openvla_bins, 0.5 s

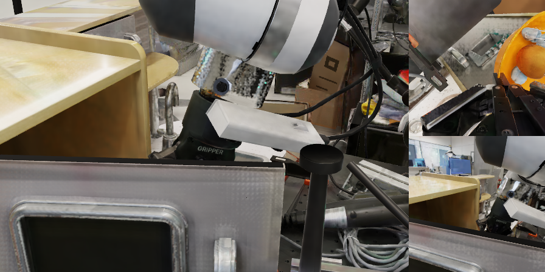R -33 105 628, -35 90 25, -81 -15 -56, 3. Camera 626, 0 -90 -44

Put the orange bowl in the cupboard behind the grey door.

86 135 125 127 188 165 1
